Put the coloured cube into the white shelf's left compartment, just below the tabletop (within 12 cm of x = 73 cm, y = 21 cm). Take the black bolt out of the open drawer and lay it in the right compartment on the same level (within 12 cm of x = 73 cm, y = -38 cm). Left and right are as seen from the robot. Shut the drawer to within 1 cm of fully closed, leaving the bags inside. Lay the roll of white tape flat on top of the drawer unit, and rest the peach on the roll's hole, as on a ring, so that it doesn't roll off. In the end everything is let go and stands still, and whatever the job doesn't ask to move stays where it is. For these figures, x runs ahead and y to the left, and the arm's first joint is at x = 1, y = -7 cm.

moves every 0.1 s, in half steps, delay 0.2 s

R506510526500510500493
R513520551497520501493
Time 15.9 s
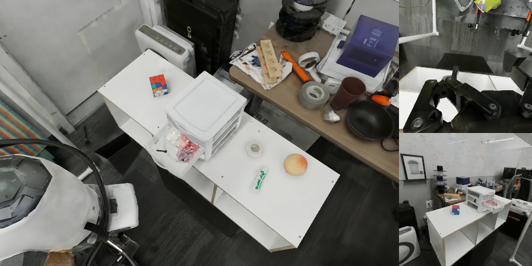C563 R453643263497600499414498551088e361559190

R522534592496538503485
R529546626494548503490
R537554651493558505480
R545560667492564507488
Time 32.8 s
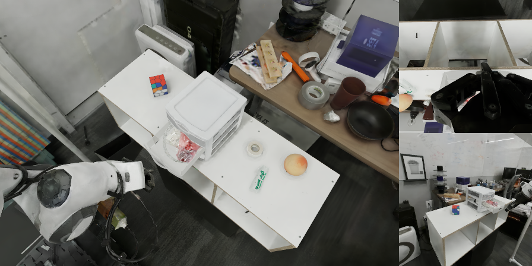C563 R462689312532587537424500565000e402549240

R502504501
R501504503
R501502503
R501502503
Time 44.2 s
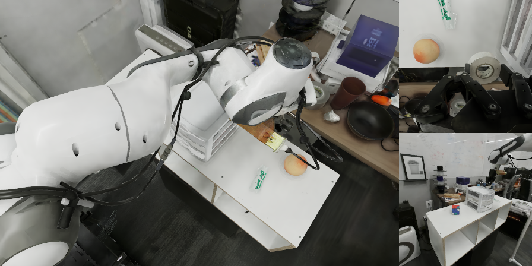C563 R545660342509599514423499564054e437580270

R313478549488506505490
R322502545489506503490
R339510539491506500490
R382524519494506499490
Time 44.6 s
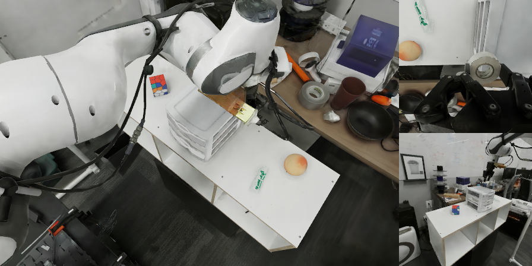C563 R525652352507599512423498564054e427571269

R417536502495506497490
R453544485497508498490
R477550476495508497490
R487532474495506497490
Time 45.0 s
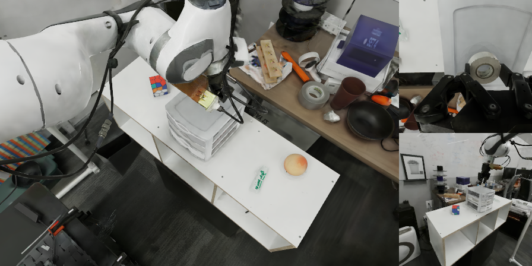C563 R507657360506599511423498564054e420567269

R492514477497506498490
R494500483497504496490
R494496485497504496490
R493496484497504498490
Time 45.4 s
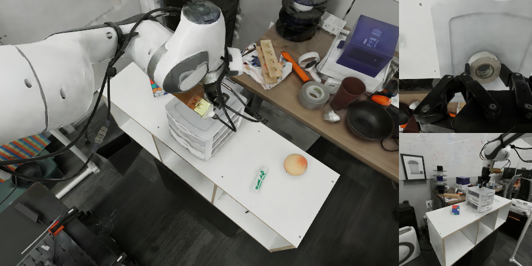C563 R506663359506599510424498564054e419567269

R491496484497504498490
R493496484
R492496489
R495496493
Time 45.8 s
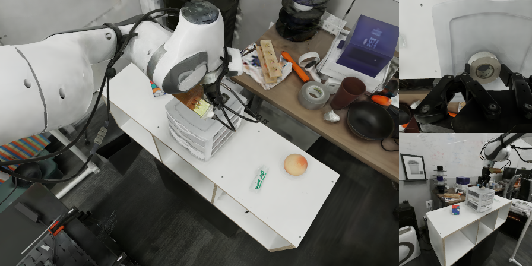C563 R505663358507599510424499565054e419566269

R499496497
hold
hold
hold
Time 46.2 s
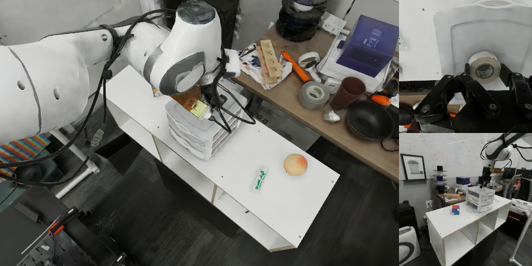C563 R504662357507599509425500566054e418565268

hold
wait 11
R501500503500500500528
R501500503500500500528
R501500503500500500528
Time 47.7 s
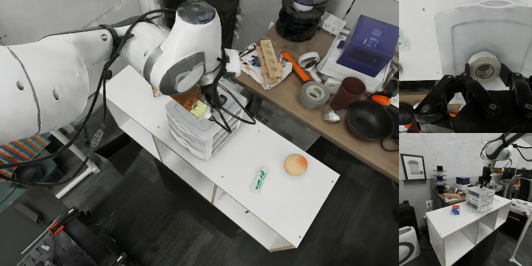C563 R504662356507599509425500566054e418565268

R501500503500500500520
R501500503500500500512
hold
R503470499500500500505
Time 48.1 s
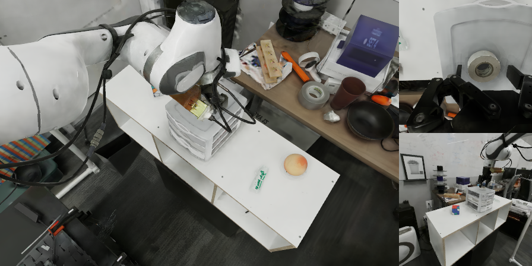C563 R504662357507599509425500566080e418565268

R506440497500500500505
R543426469502498497507
R576422437503496495500
R611444404505494491500
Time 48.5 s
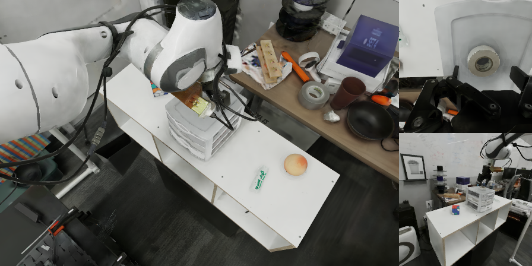C563 R507657358509599511425500566087e419565267

R632468381508492490500
R640486379509492489500
R643496387513490489500
R640502397513490489500
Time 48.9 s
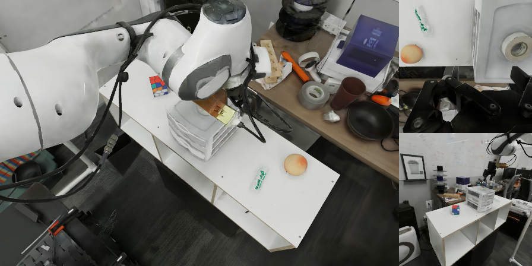C563 R524651346515598513424503565088e423564263

R641508402516488488500
R644526413515488485500
R647542421516488484500
R633580441516488484500
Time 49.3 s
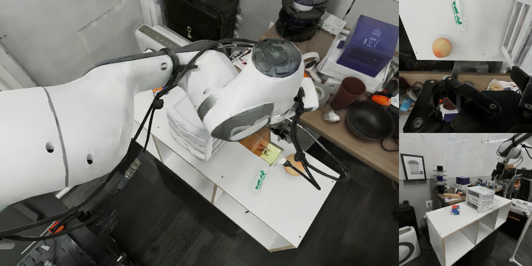C563 R549651326521596520422504563088e431567258

R622612458518488485500
R592630482515488485500
R572634499515490485500
R549608511511492488500
